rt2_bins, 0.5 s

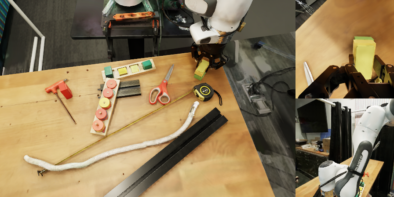R 423 313 43, 0 -1 -100, 53 85 -1, 32. Camera 864 103 642, -45 0 -89, -2 100 1

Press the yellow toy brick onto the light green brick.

0 128 128 128 128 128 128 255
